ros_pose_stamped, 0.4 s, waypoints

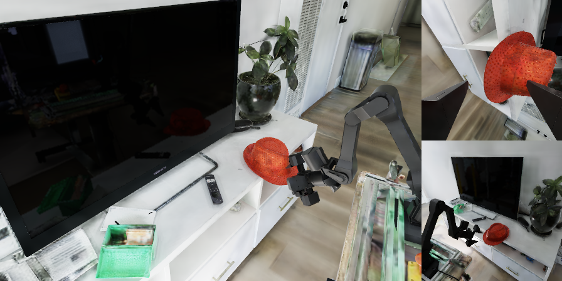R 360 -158 248, 58 -52 -63, 49 -40 77, 86. Camera 345 737 944, 31 -79 -54, -93 -38 2
pose: {position: {x: 0.3598, y: -0.1582, z: 0.2481}, orientation: {x: 0.819, y: 0.382, z: 0.169, w: 0.394}}
gripper: {position: 0.0860}

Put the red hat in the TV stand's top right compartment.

pose: {position: {x: 0.3711, y: -0.1604, z: 0.2287}, orientation: {x: 0.801, y: 0.375, z: 0.187, w: 0.428}}
gripper: {position: 0.0731}
